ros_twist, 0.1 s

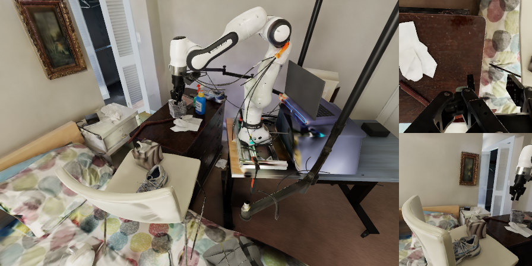R 460 52 349, 8 2 -100, 34 94 5, 42. Camera 285 1052 902, 4 -79 -62, -100 -5 0

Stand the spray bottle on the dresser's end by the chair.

twist: {linear: {x: -0.031, y: -0.244, z: 0.008}, angular: {x: -0.09, y: -0.08, z: -1.00}}
gripper: {position: 0.042}
